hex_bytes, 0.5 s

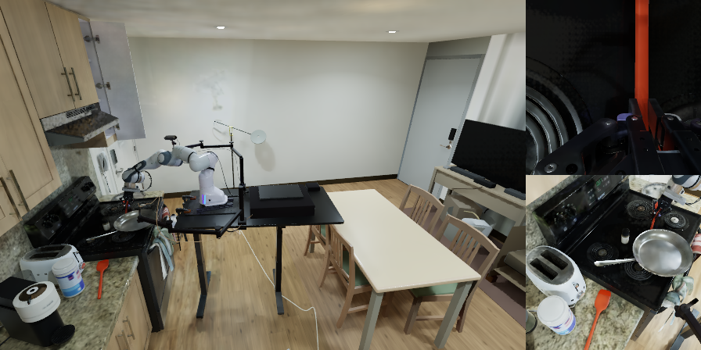R -1180 1120 1859, -10 87 -49, -83 -34 -44, 14. Camera 1212, 0 40 92, 100 0 0

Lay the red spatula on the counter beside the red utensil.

80B7F98027FC7EE822FFF
